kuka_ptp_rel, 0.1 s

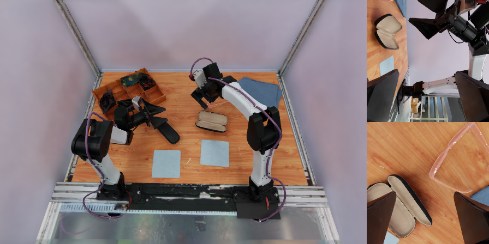R joints 26 113 98 -41 -1 -25, 440 -102 127, 48 27 -84, 72 -66 20, 88. L joints -6 100 28 70 53 -89, 327 113 156, 51 -86 -2, 3 0 100, 88. Camera -183 -6 952, 51 3 -86, 2 -100 -2

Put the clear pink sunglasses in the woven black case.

R: PTP_REL {A1 -0.37, A2 2.82, A3 4.58, A4 -2.26, A5 0.25, A6 3.30}
L: GRIP(88.2)
